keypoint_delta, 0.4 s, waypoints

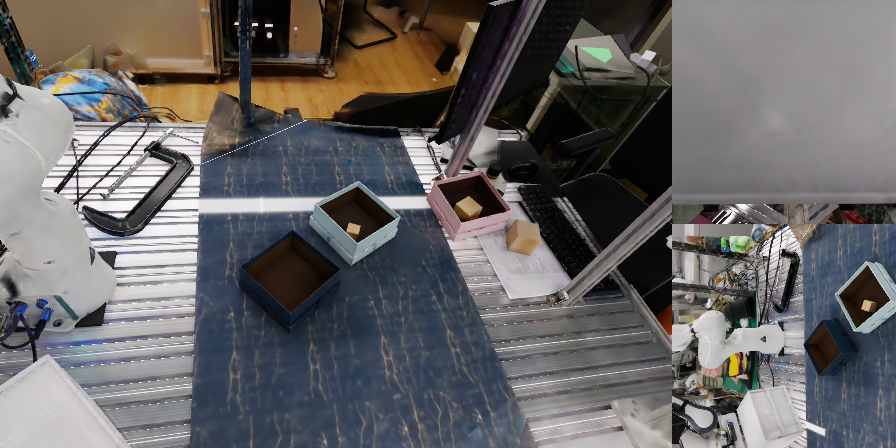R -322 636 16, 0 100 0, 77 0 -64, 60. Camera 773, 12 74 66, 99 -15 0

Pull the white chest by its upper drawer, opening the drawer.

R496480498540500481476500534
